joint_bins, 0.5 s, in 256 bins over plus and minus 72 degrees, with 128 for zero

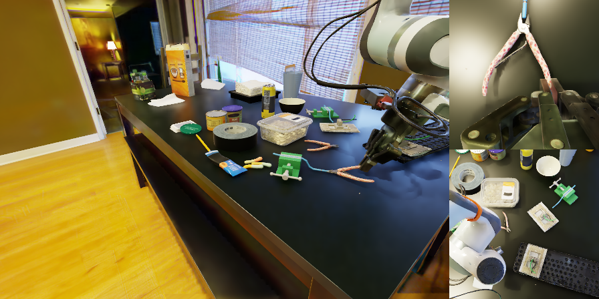R joints 12 20 -20 -156 119 155 23, 325 -57 21, 29 23 -93, 55 -83 -3, 7. Camera 165 514 327, 71 -54 -45, -62 -78 -5

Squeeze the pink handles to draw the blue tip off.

130 125 129 127 128 132 131 64
